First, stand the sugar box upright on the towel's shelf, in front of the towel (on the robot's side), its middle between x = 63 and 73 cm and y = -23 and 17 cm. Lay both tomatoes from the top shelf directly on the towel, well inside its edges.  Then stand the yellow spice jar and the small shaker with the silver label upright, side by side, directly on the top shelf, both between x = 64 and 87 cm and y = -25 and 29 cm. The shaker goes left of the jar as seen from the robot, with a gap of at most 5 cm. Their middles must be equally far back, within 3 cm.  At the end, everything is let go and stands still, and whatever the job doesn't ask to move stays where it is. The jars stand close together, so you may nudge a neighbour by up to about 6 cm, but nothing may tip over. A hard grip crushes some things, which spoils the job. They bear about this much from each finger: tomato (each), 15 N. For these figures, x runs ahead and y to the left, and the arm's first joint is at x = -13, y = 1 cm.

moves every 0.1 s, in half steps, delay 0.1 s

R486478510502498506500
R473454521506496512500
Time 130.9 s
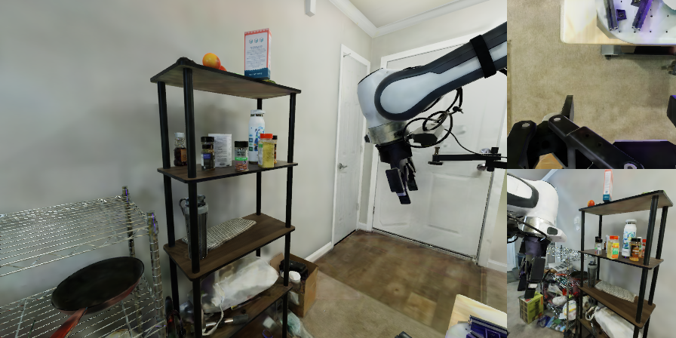C509 R609544383537592491428522434088e640456287

R451420536511492522500
R434392546513488530500
R424374551515484535500
R422366553515484537500
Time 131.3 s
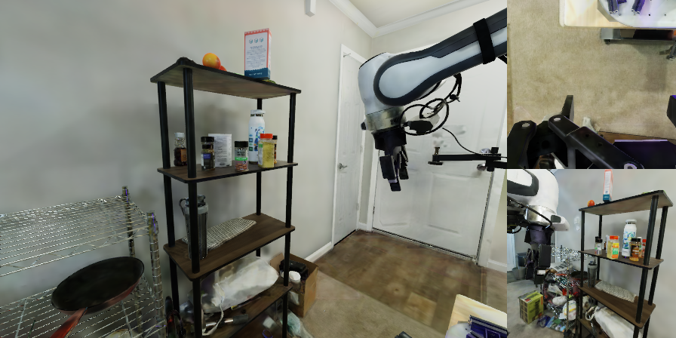C509 R601533390528596499429520432088e641457287

R422366551513484538500
R422368553513484536500
R422370553513484536500
R420370557513482536500
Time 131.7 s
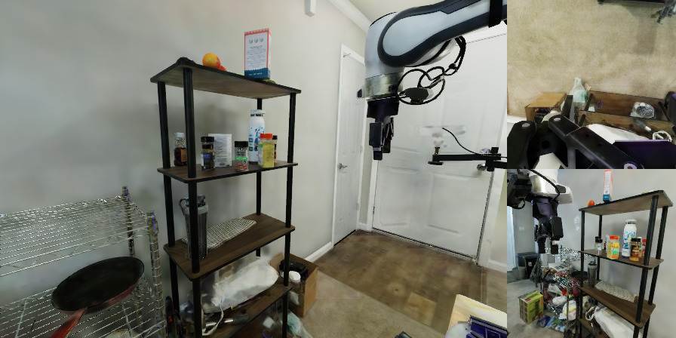C509 R591513397511599509431514429088e643457288

R418372561513482536500
R418372563513482536500
R416372565513482534500
R416372565513482534500
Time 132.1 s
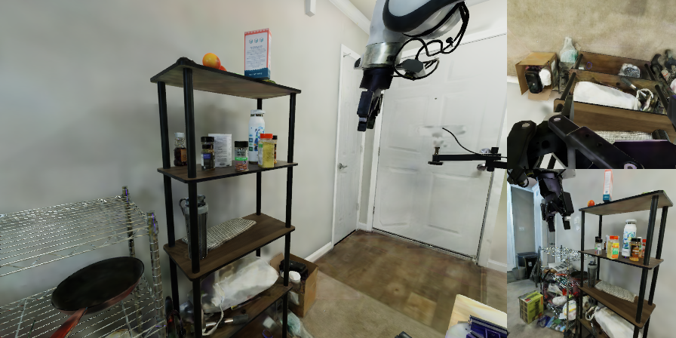C509 R580495405493598518434509425088e643456292

R416370567513482534500
R416370567513482534500
R418368567513482534500
R418368567513482534500
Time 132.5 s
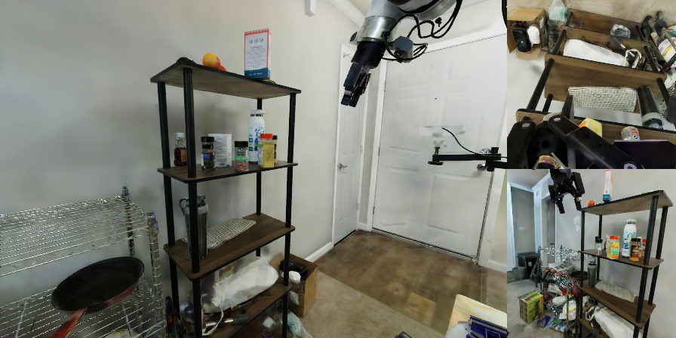C509 R568477413475593525439504421088e641454298

R418368567515482533500
R418366567515482531500
R416366569515482531500
R416366569517482531500
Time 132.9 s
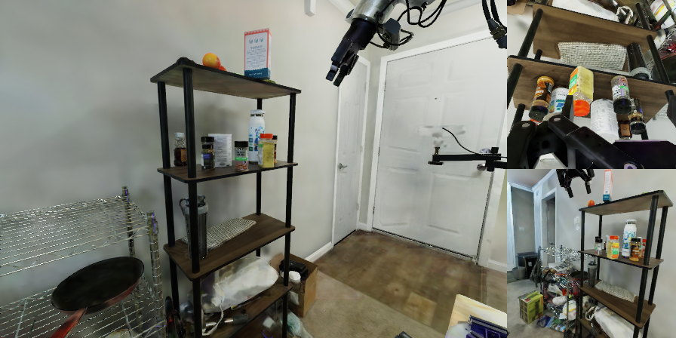C509 R557458421457586529444501417088e638452306

R413368573517484531500
R411372577517484531500
R407378581517484529500
R403382586519484529500
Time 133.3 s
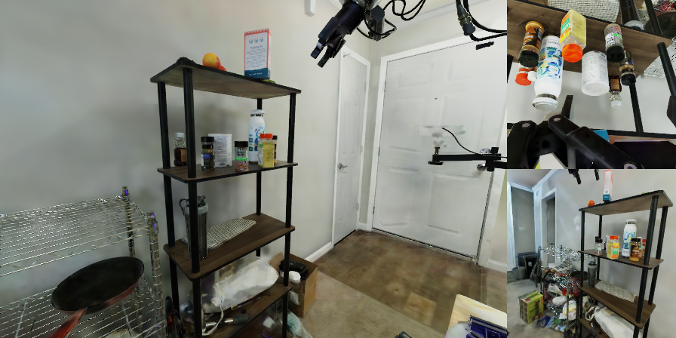C509 R545441430441575532450498413088e631450315

R399390590519484527500
R397396592519486525500
R407410585519488521500
R417420577519490517500
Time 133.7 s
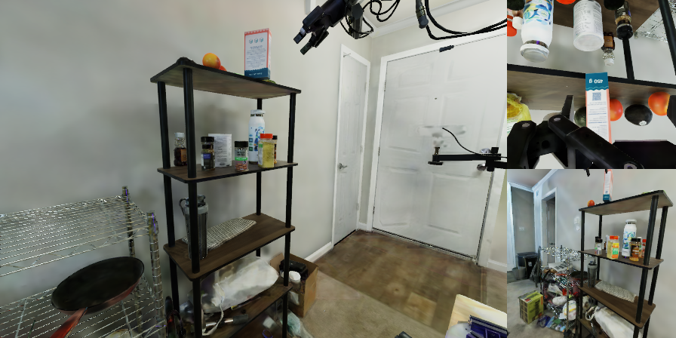C509 R532427441429563532456496410088e620451326

R442444554514494509500
R467462533512496504500
R487474516508496500500
R498478508506496500500
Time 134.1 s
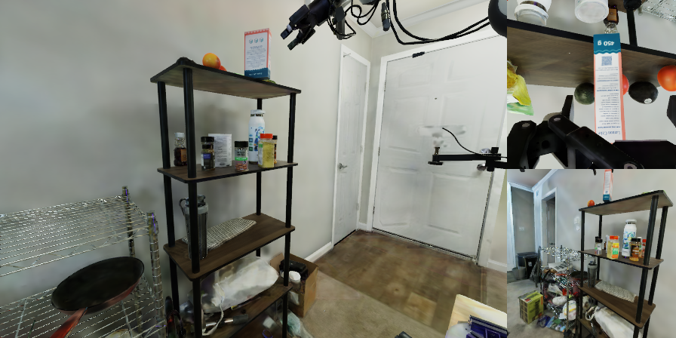C509 R524423447426558533458498409088e612452333

R504484504
R504488502
R502494502
hold
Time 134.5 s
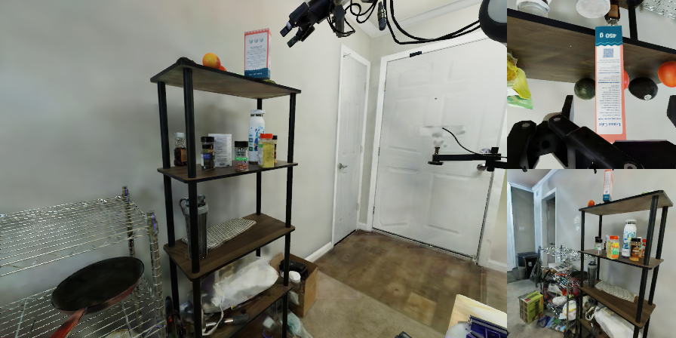C509 R524420447425557533459500409088e611453335

hold
hold
hold
hold
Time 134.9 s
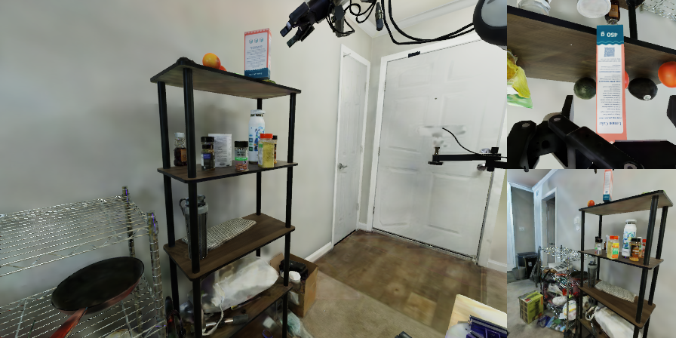C509 R524421448425558533459500409088e610453335

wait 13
R484516507500498502500
R465532515500496502500
R443544526500494502482
R427548537502494504482
R422540545504498504485
